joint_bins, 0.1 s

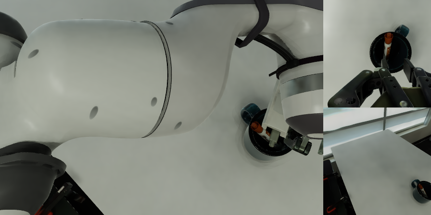R joints -23 41 -12 -80 15 112 26, 601 -340 188, -8 16 -98, 91 41 0, 31. Camera 289 -318 1002, 19 20 -96, 72 -70 0

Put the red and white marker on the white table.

128 131 129 125 129 133 126 91
